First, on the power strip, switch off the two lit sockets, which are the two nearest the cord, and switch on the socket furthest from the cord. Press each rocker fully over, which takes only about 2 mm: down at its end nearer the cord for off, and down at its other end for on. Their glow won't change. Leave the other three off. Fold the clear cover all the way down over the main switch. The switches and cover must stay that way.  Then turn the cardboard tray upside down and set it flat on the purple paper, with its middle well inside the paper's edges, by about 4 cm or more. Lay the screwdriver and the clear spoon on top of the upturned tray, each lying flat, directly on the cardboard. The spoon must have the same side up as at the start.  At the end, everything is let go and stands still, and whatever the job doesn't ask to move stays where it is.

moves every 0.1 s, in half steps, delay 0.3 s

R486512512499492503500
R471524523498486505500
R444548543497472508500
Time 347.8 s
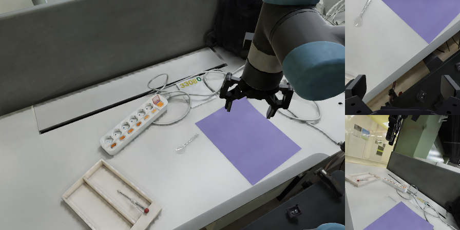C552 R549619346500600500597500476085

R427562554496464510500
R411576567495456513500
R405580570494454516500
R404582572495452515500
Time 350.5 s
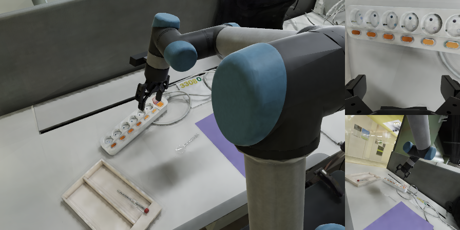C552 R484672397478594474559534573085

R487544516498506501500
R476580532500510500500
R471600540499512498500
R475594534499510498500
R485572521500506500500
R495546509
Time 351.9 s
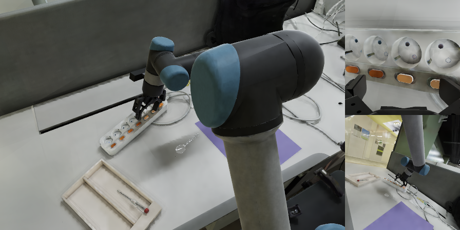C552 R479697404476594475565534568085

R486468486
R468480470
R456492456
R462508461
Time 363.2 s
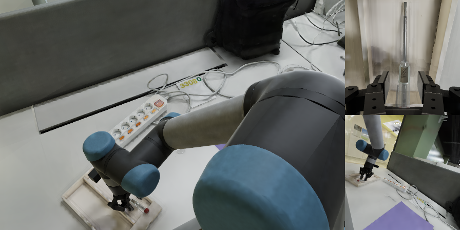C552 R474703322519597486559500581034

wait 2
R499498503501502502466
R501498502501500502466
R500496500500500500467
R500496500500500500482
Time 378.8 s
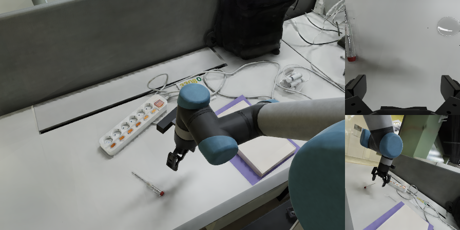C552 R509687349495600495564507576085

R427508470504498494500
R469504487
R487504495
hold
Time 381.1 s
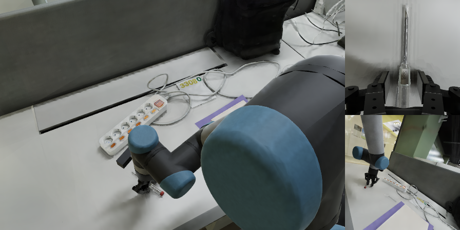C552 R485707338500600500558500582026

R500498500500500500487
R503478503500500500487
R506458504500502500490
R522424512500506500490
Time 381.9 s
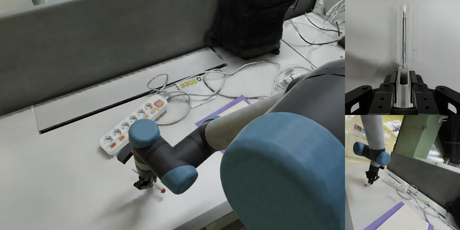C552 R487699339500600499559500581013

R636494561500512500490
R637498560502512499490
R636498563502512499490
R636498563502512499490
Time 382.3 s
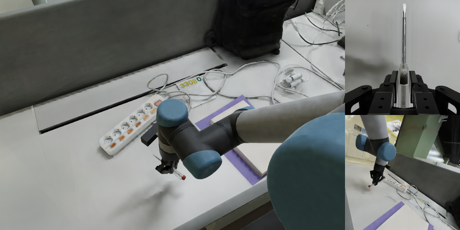C552 R507692348500600499565501576013

R636496563500512500490
R637498560500512500490
R637498560501514502490
R637498560500514500490
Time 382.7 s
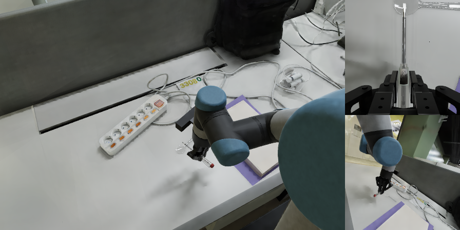C552 R531692359500600499571500571013

R637498560500512500490
R637498560502512499490
R639498559502512499490
R635500559500512500490
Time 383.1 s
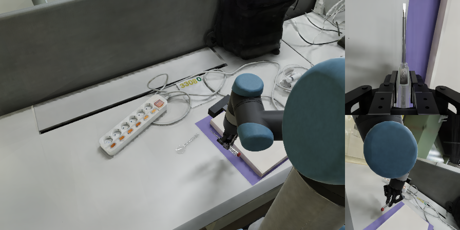C552 R556692369500600499576501565013

R630502557500512500490
R590522539500508500490
R556538525
R519542509
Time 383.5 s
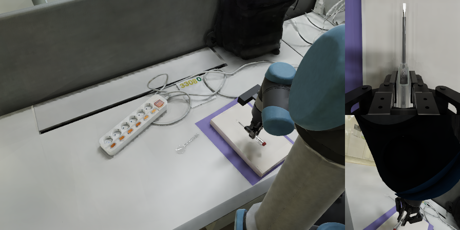C552 R580692380500600500581500559013

R510532504
R503516501
R503506501
hold
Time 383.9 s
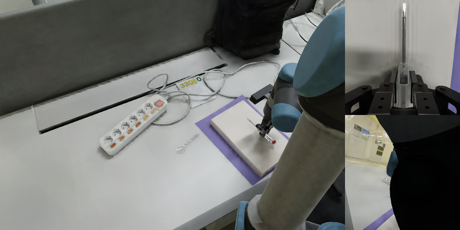C552 R589698384500600500582500557013

hold
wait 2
R503498501500500500539
R503496501500500500539
R501496502500500500539
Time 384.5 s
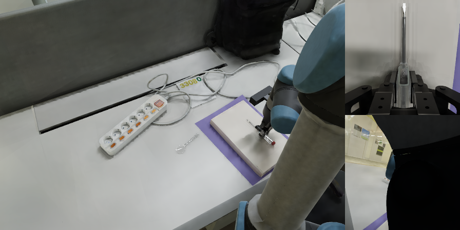C552 R590699384500600500582500557013

R501494502500500500528
R498472501500500500515
R497448499
R449444497500528500500
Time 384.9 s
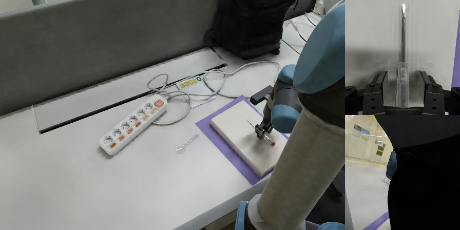C552 R590699384500600500582500557044

R400458494500554500500
R355480491500578500500
R348490489502582499500
R341498488502584499500
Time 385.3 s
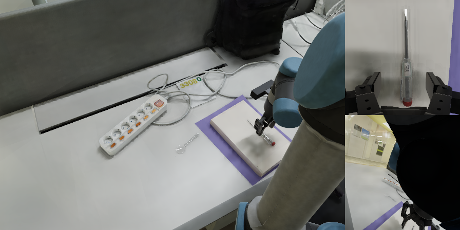C552 R585691383500600499587500549052

R339498489500584500500
R339498489500584500500
R341500488500586500500
R347500486500582500500
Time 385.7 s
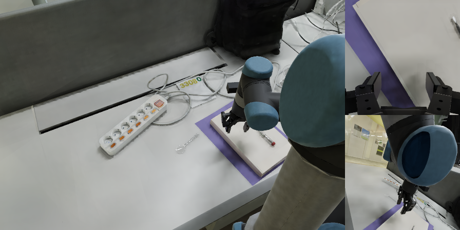C552 R558689382500600500600500499052

R354500487500578500500
R388500490498558501500
R419502492500542500500
R461502495498520501500
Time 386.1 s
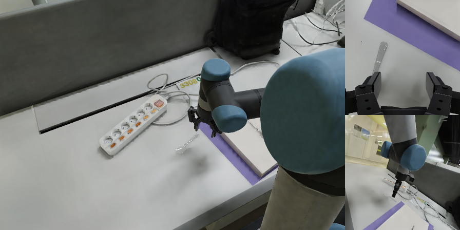C552 R530689380500600500586500449052

R481502495500508500500
R497502497
hold
hold
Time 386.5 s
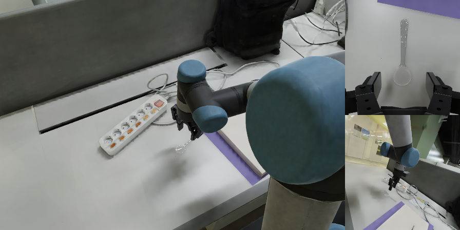C552 R517689379500600500571500429052

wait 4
R503526503500502500500
R508552508500504500500
R511582511500506500500
R511592511500506500500
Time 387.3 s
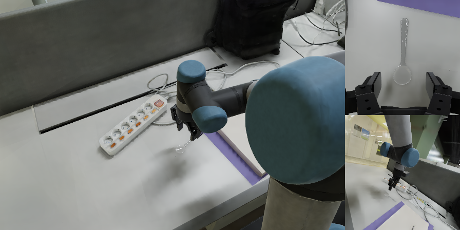C552 R517689379500600500571500429052

R507578506
R505554502
R503524501
R503510501
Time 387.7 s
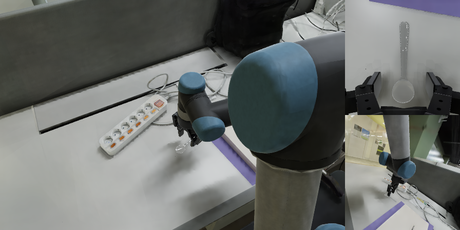C552 R518703380500600500569500428052

hold
hold
hold
R503498501500500500460
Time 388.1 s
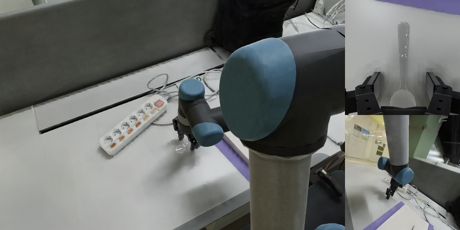C552 R518708380500600500569500427052

R503498501500500500460
R501498502500500500460
R500500500500500500464
R500498500500500500480
R500498500500500500488
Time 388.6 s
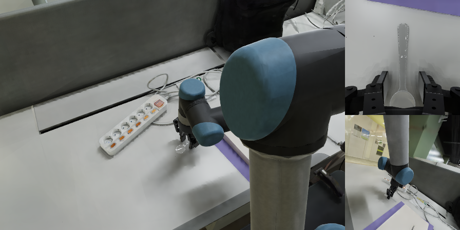C552 R518708380500600500569500427028

R500498500500500500490
R500496500500500500490
R503478501500496500490
R506458500500490500490
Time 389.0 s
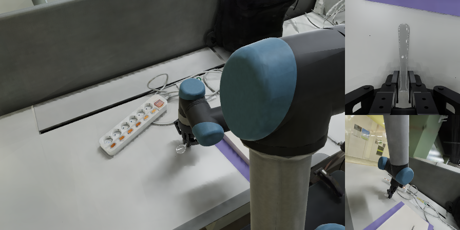C552 R518708380500600500569500427010

R522426500500474500490
R534408499500462500490
R568428496500442500490
R590460493500430500490
R609490492500422500490
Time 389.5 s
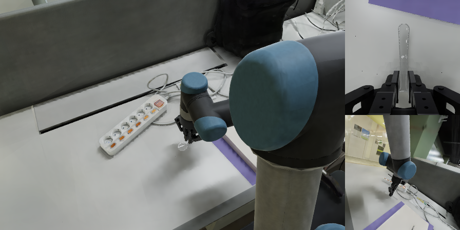C552 R521699380500600500575500434010

R607494492500422500490
R609500492500422500490
R609500492500422500490
R610500493500422500490
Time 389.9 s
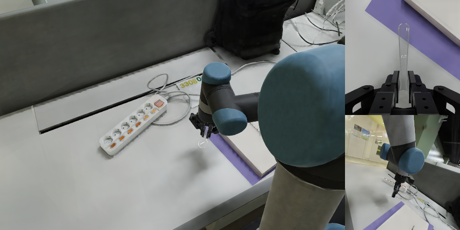C552 R537692379500600499596500472010

R610498493500422500490
R607500492500426500490
R605504491501428502490
R574522495503454501490
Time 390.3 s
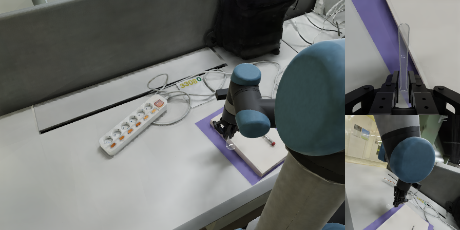C552 R556692377500600499598500521010

R547538498502476499490
R516542498
R508534499
R499518498
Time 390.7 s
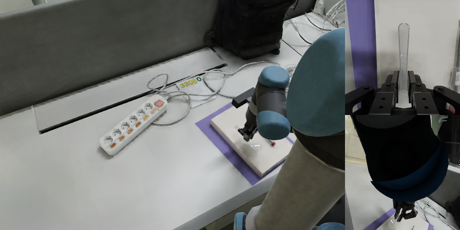C552 R573694376500600500583500556010

R500508500
hold
hold
hold
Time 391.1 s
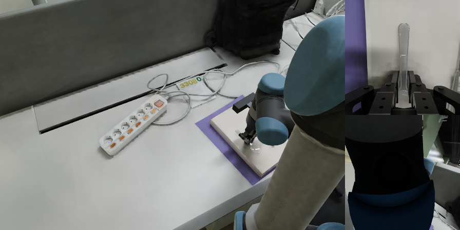C552 R574699376500600500582500557010

R500498500500500500540
R500498500500500500540
R500496500500500500540
R500496500500500500540
R500476500500500500540
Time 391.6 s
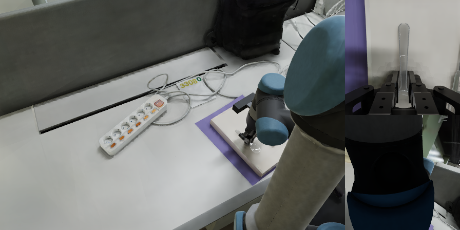C552 R574699376500600500582500557016

R500458500500500500539
R507420506500500500525
R514398512500500500512
R520382516
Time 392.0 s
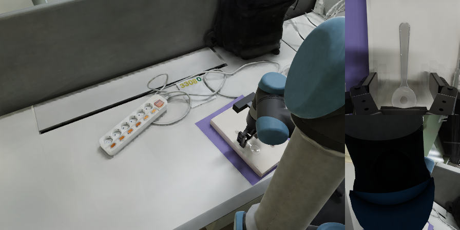C552 R574697376500600500582500557066

R521386515
R516412513
R513436510
R507470506
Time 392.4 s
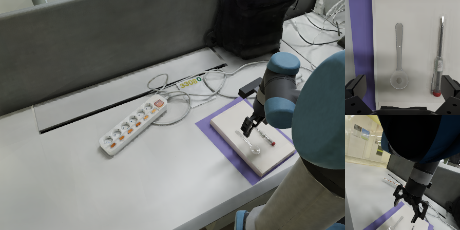C552 R576680377500600499582500557085

R505484502
R501496502
hold
hold
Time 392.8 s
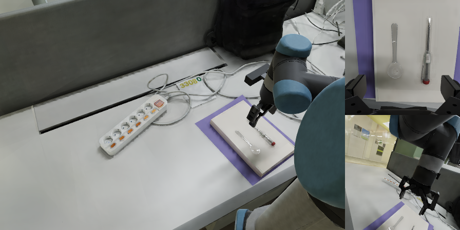C552 R578670379500600499582500557085

hold
hold
hold
hold
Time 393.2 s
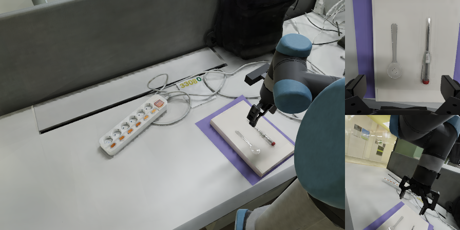C552 R578670379500600499582500557085

hold
hold
hold
hold
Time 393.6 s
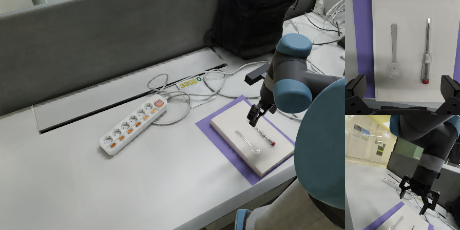C552 R578669379500600499582500557085

hold
hold
hold
hold
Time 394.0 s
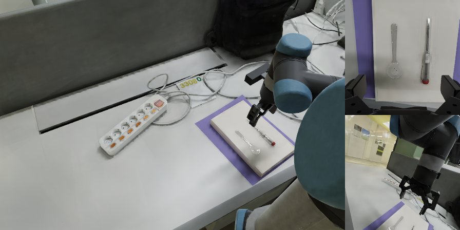C552 R578669379500600500582500557085

done
